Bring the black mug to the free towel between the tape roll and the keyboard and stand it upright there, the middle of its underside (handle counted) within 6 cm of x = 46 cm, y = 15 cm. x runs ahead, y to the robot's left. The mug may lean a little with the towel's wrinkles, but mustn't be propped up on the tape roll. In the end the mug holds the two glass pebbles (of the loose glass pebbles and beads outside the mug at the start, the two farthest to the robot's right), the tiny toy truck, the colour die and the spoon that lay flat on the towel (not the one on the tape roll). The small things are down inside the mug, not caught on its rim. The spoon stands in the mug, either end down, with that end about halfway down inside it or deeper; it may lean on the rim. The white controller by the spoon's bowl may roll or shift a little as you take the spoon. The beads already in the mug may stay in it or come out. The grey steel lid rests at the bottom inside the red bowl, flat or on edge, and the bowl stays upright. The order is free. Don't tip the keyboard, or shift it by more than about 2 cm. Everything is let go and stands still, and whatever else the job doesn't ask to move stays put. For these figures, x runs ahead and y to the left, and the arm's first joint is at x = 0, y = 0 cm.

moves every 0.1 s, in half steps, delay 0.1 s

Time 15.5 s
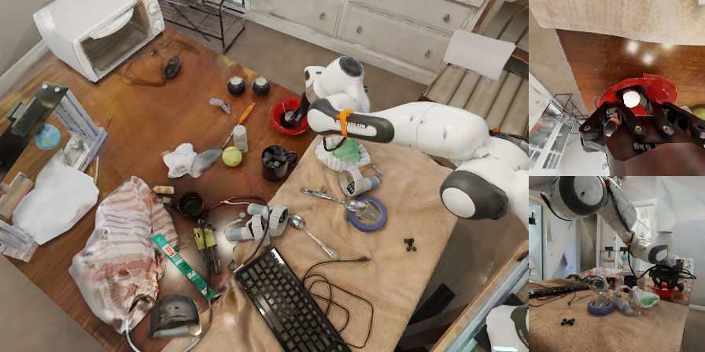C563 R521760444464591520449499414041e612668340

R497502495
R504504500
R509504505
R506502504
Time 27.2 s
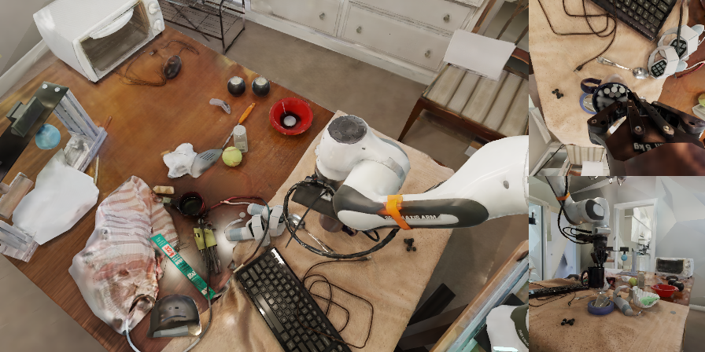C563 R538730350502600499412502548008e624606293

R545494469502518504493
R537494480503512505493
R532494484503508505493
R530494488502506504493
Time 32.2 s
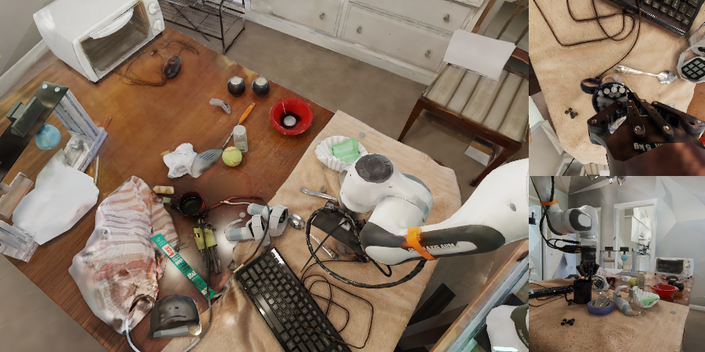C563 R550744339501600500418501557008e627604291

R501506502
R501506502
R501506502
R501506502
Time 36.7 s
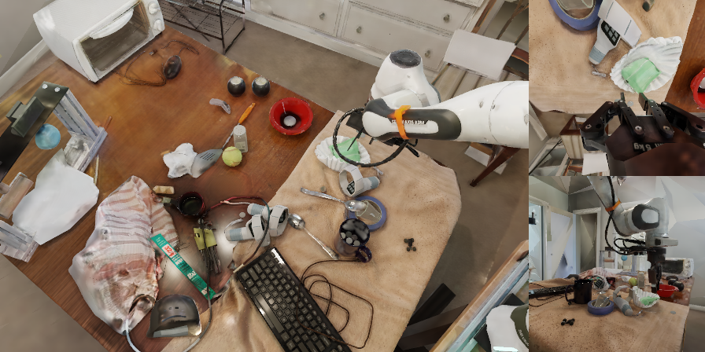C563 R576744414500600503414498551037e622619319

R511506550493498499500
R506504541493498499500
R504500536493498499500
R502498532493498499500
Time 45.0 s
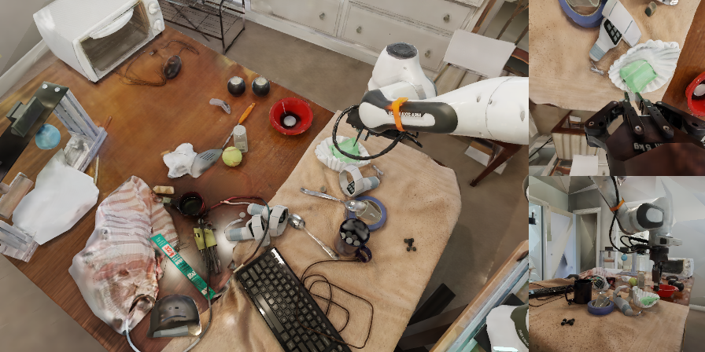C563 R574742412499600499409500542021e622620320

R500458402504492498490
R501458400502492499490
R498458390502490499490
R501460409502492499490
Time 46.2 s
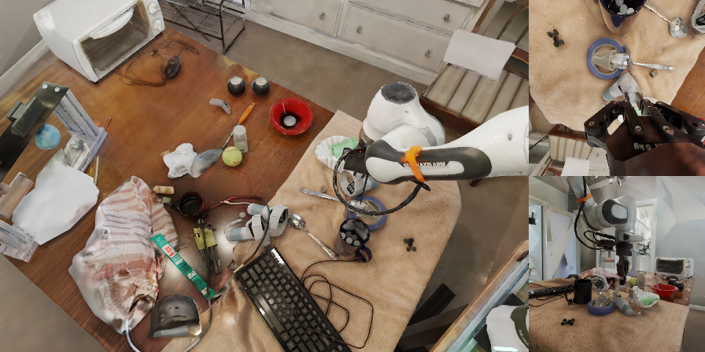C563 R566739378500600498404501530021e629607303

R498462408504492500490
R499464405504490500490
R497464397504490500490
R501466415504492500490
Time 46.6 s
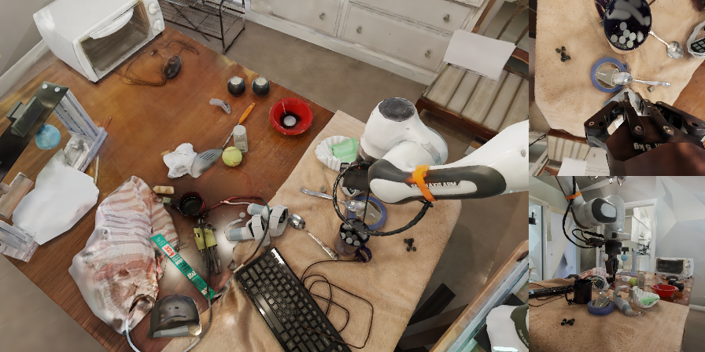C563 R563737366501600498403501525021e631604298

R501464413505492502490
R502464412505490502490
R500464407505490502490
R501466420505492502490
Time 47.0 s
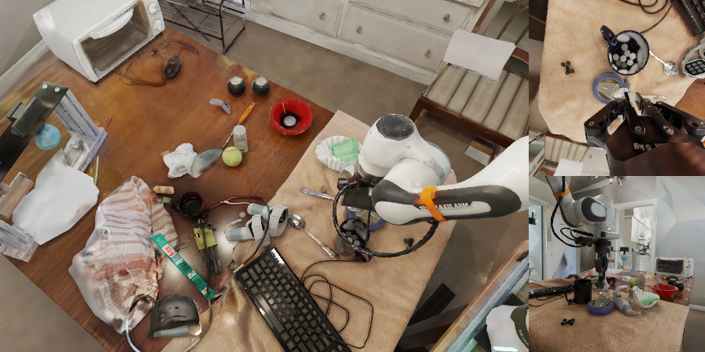C563 R560736354501600498402501521021e634602294

R505466427505492502490
R507468437504494500490
R508470443504494500490
R509472449504494500490
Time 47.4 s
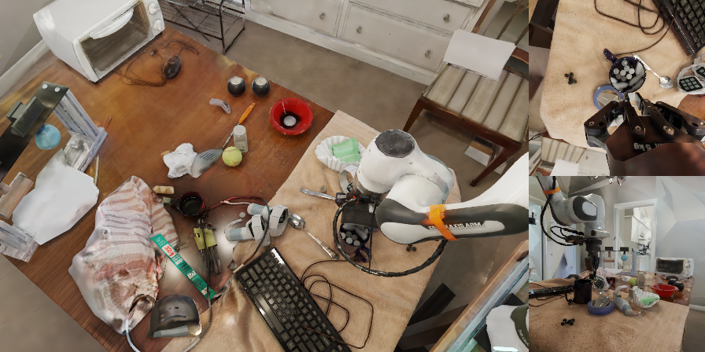C563 R558735344500600498401501517021e637600291

R510472455504496500490
R511474464504496500490
R511474468507496501490
R512474470507496501490
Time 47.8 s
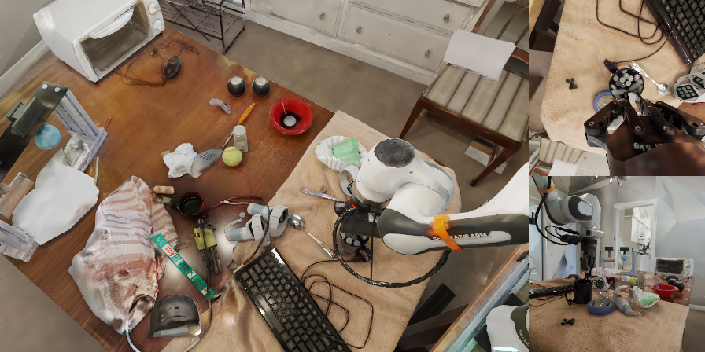C563 R557735339500600497401501515021e638599289

R512474470507496501490
R512474470505498502490
R513474476
R514476482
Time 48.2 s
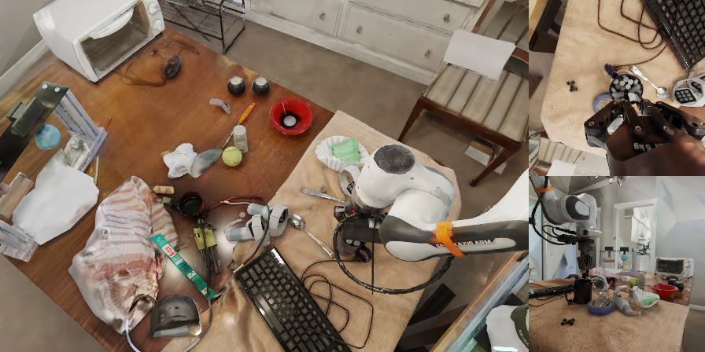C563 R556734336501600498401501514021e638599288

R514476489
R514476489
R514476489
R514476489
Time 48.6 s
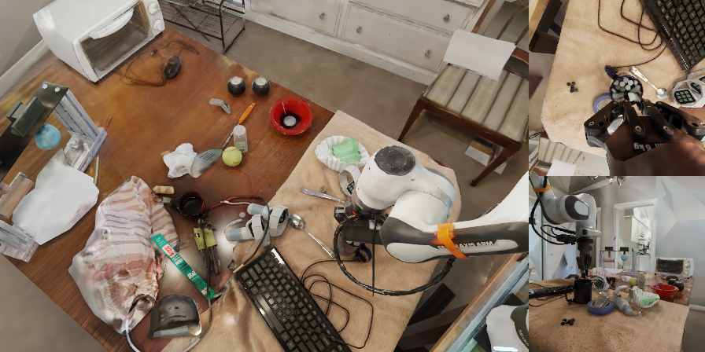C563 R557734335500600498401501514021e639599288

R514478491
R508482494
R505488497
R502496499
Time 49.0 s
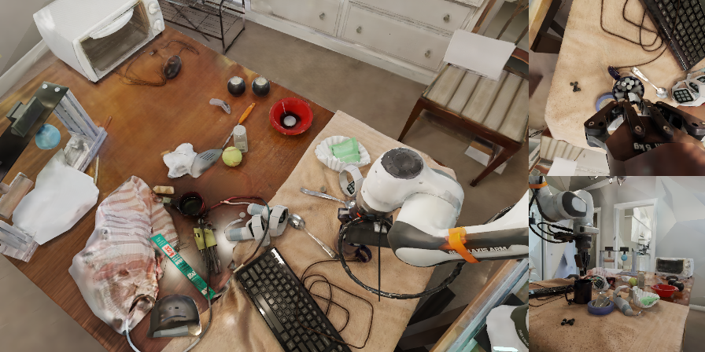C563 R558731334500600500401500514021e642598286

hold
R496504502
R495506503
R495504503
R495504504
R495504504
R495504504
R495504504
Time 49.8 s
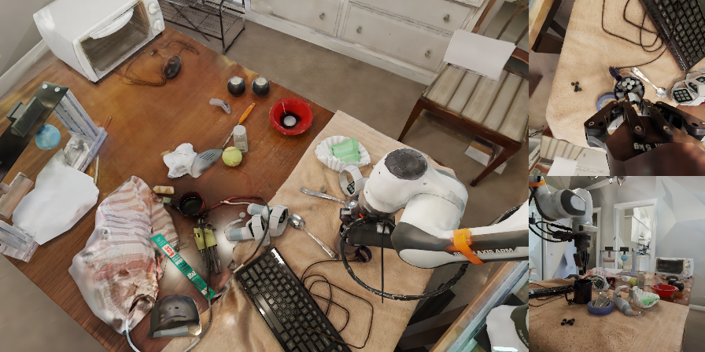C563 R559731334500600500401500514021e644597286

R495502504
R495500504
R496500502
hold
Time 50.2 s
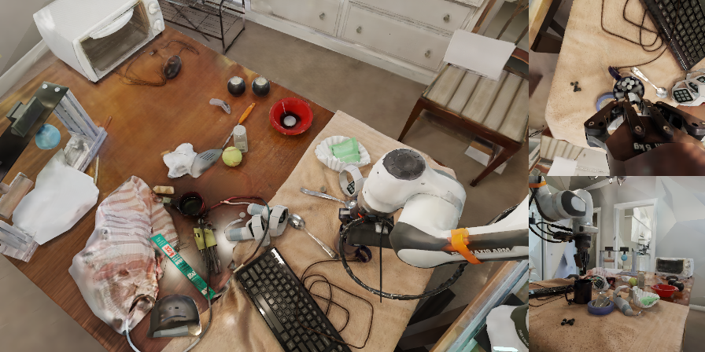C563 R558731334500600500401500514021e643598286

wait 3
R502524499
R504544498
R504558498
R505550496
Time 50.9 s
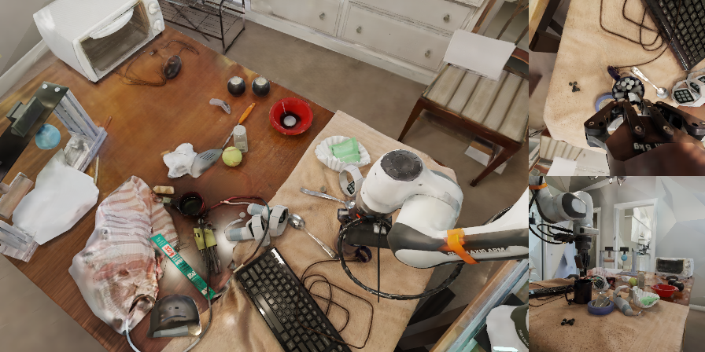C563 R558734334500600500401500513021e641598287

R505546496
R505538496
R505532496
R505528493
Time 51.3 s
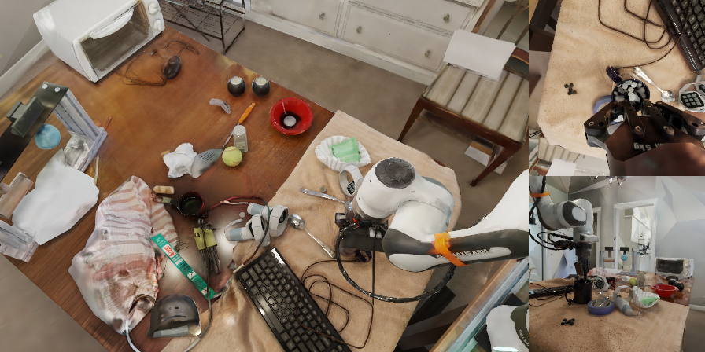C563 R558741335501600500401501513021e636600289

R505526493
R505524493
R505522493
R505522493
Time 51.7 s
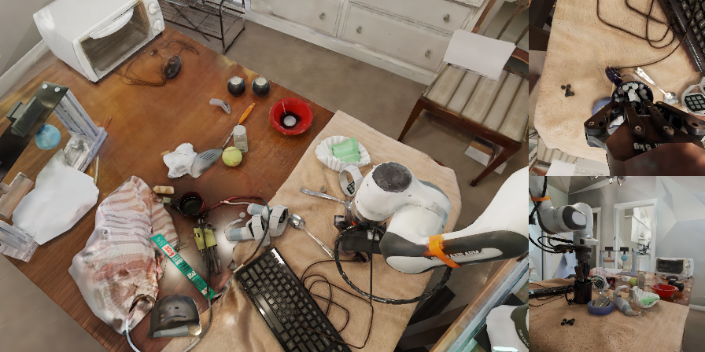C563 R558744335501600501401501513021e633601290

R505518493
R505512493
R505506493
R505502493
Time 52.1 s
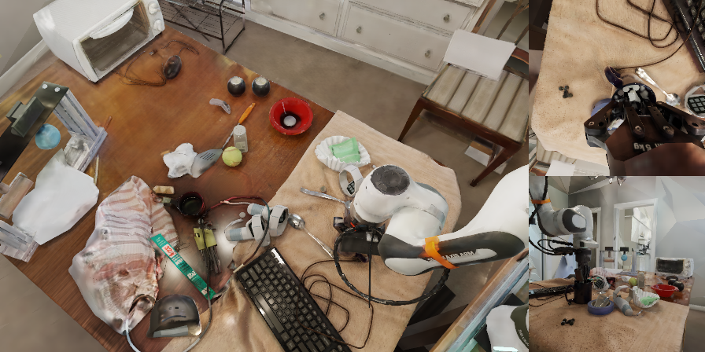C563 R558747335501600501401501513021e632602291

R505502493
R505500493
R506500495
R505498497
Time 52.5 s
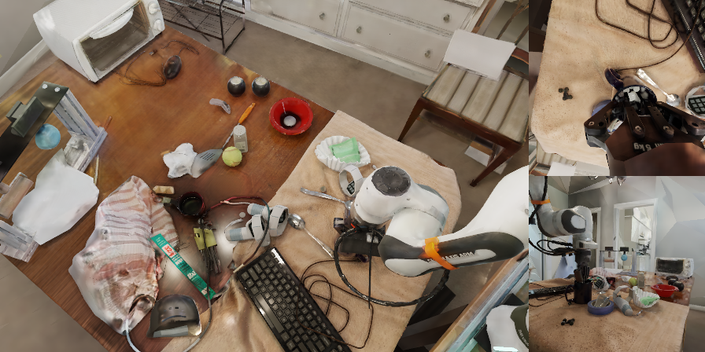C563 R558747334500600500401500514021e632602291

R504496500
R503494501
R500494500
R500494500
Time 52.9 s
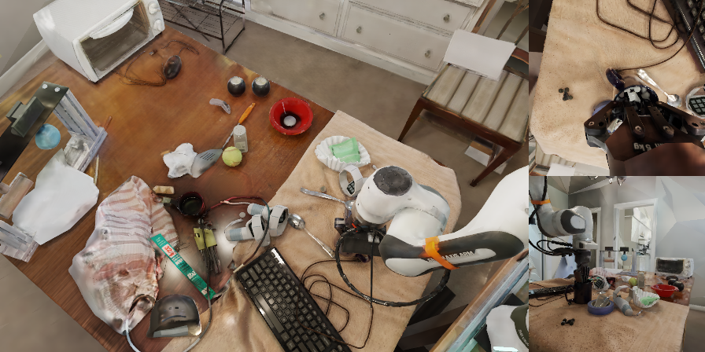C563 R559748334500600500401500514021e632602291

R501496497
hold
hold
hold
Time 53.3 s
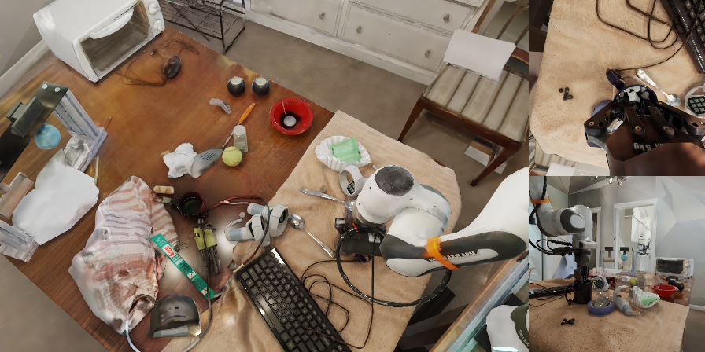C563 R559747334499600500401499513021e632601291

hold
hold
R500500500499500498514
R500500500499500498510
R500500500499500498510
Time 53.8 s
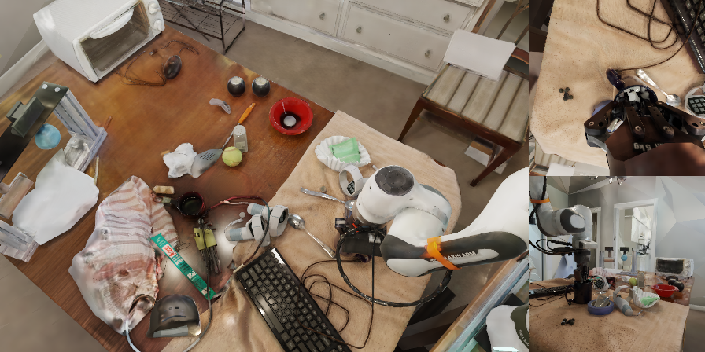C563 R559747334499600500401499513024e633601291

hold
R500458500
R500414500
R494384516502500499500
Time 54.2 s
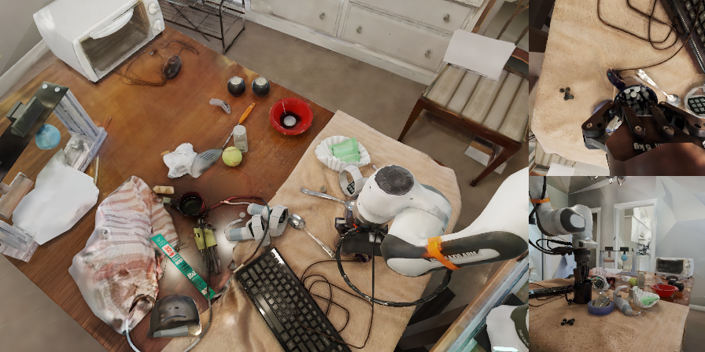C563 R559747334500600500401500513030e633601291

R491368531504500500500
R485412556508500498500
R482464578512498497500
R481510589513498494500
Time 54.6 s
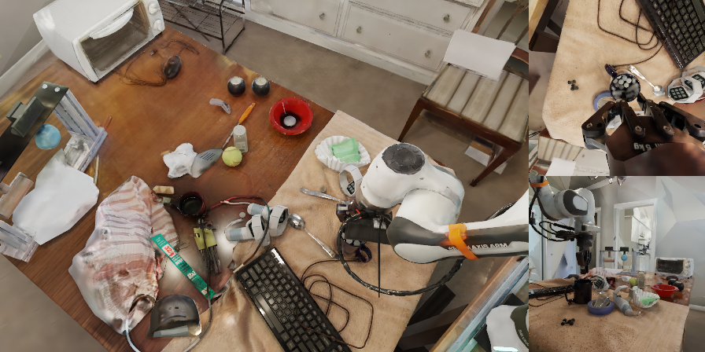C563 R556729337498600500401498514030e642598287

R475538596514498491500
R467550602514498491500
R460552606514498493500
R454552608515498495500
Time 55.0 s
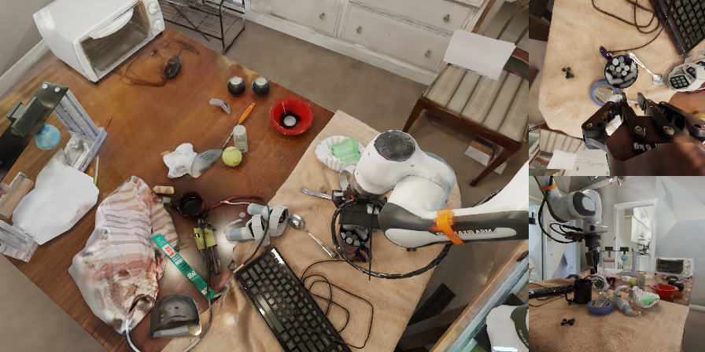C563 R555730348500600504401499514030e638600290

R453552609516498497500
R454548604516498497500
R463540584514498498500
R467536574512496497500
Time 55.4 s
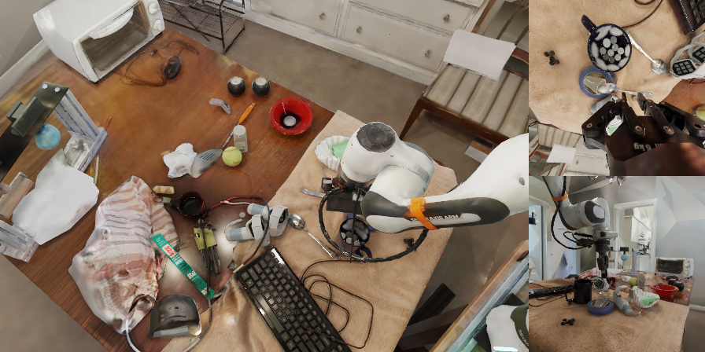C563 R550736360501600509401500515030e629604296

R469532566513496498500
R472528562513496498500
R475526559513496498500
R479524552510496497500
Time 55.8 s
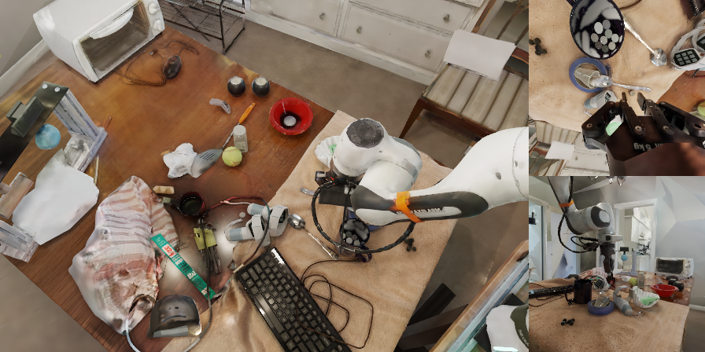C563 R547739366502599511401500515030e624607299

R480522547510496497500
R481522544510496497500
R483520544510496497500
R484520541510498497500
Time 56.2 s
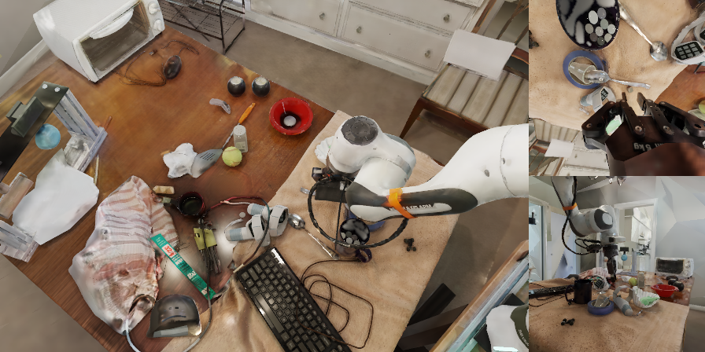C563 R546740370502599513401500514030e622609301

R485520538509498500500
R487518533508498498500
R487516528508496498500
R490514525508496498500
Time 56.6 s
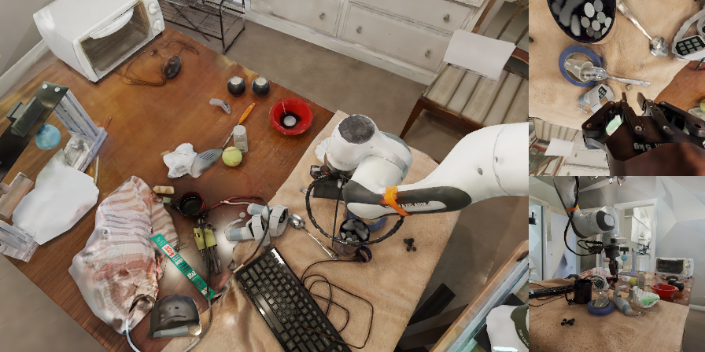C563 R545741372502599514401500515030e620611302

R491512522508496498500
R491512522508496498500
R492510521508496498500
R493510519506498499500
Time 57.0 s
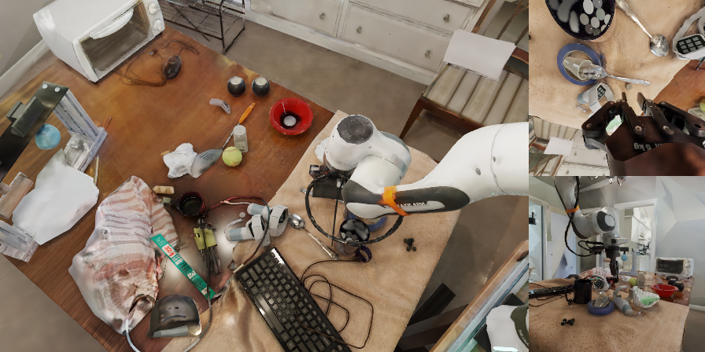C563 R545742373503599515401501514030e620611302

R494508512
R494506505
R496502500
hold
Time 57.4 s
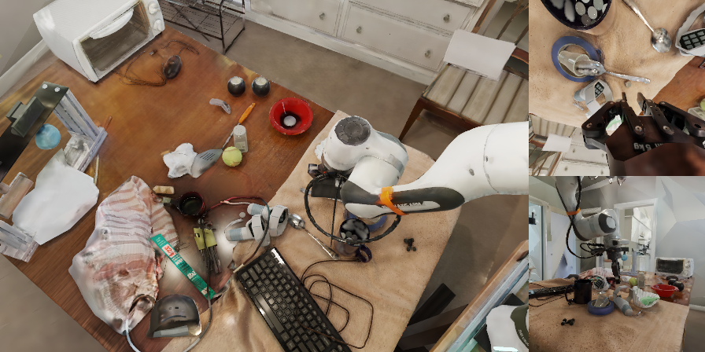C563 R544743375503599517401501512030e618612303

R501496497
R501496497
R504496498
R504498498
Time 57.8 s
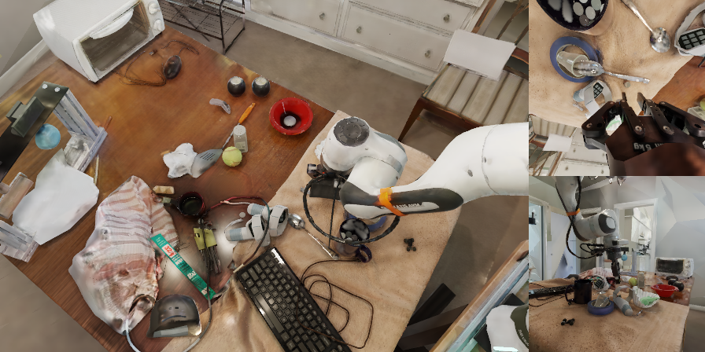C563 R543743375503598517401501513030e618613303

R504498498
R503498496
R503498496
R503498496
R502528499498506501500
R504550503496510502500
R502564504496512502500
R501572506495512503500
R499568507495510503500
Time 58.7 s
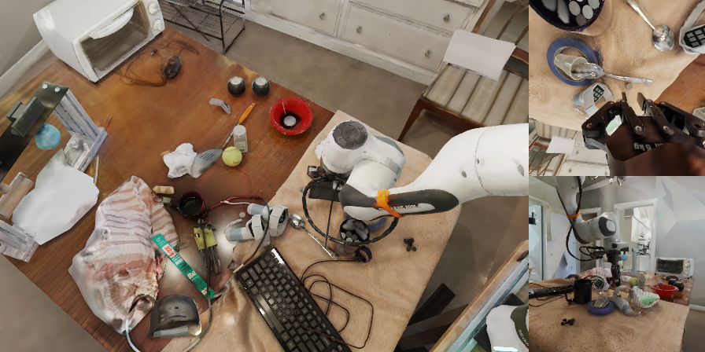C563 R544748375504598517401501517030e616614304

R495558509495510503500
R491546509495510503500
R488538508495508504500
R488534508495508504500
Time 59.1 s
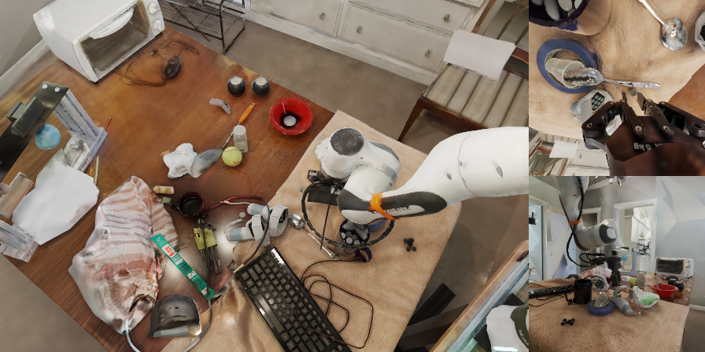C563 R545755376505599516402502520030e613618306

R488532508495508504500
R490530507495506504500
R490530507495504504500
R489528505495504504500
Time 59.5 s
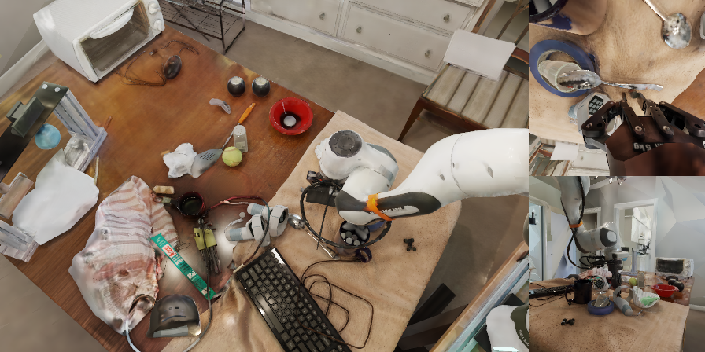C563 R545758376505599516402501522030e611620307

R489524505495504503500
R490518503495504503500
R490516503495504503500
R494516501495502503500
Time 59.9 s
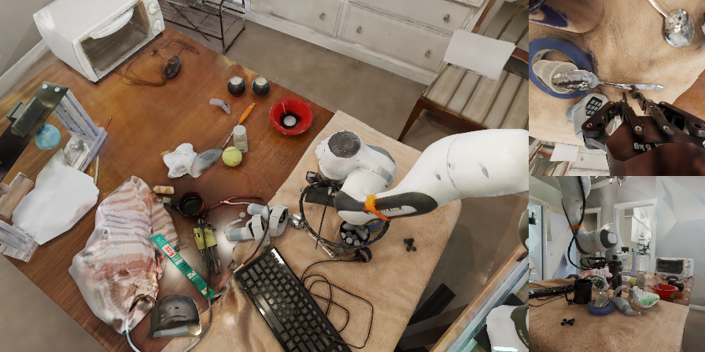C563 R545760377505599516403501522030e611621308

R494516501495502503500
R494516501495502503500
R496514500
R497512499
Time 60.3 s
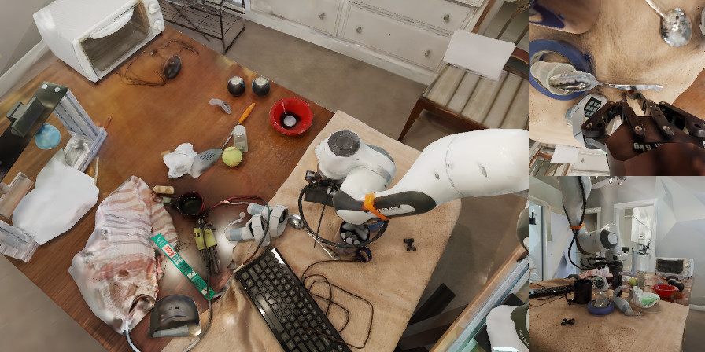C563 R544760377504599515403500524030e610621308

R500508500
hold
R496494500
R497494499
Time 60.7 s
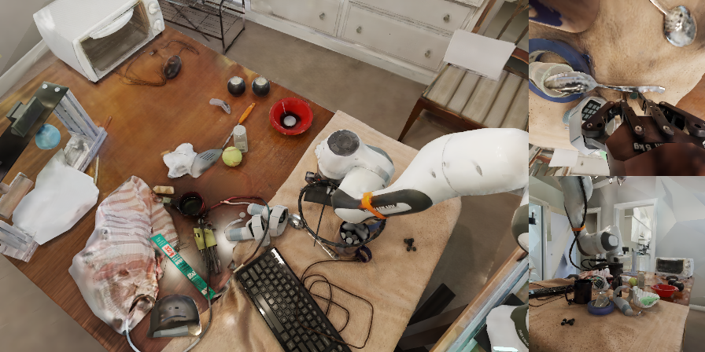C563 R544762377504599513403501523031e610622310

R499494498
R499496498
R502496499
R502496499
R502496499
R502496499
R502496499
R500496496500506500500
R498496492500512500500
R498496492500512500500
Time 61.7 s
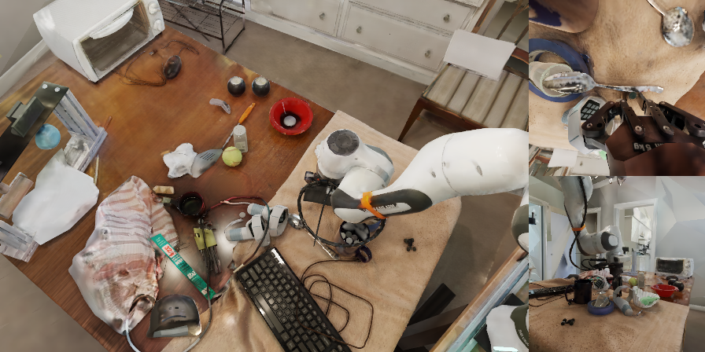C563 R544762377503599513403500524031e610622309

R498496492502510499500
R499496494502508499500
R502496495502506499500
R504496498
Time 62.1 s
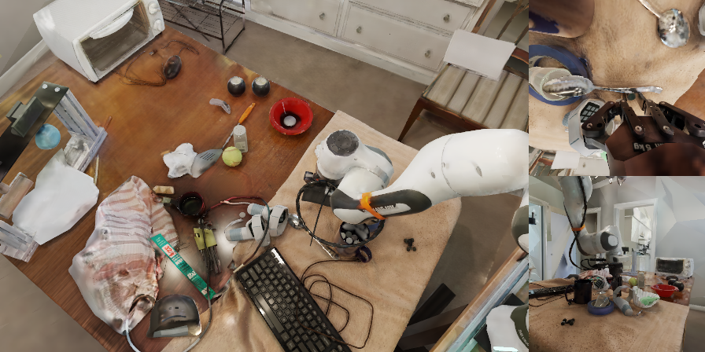C563 R543762376503599513404500526031e610622309

R504496498
R504498498
R504498498
R505500497
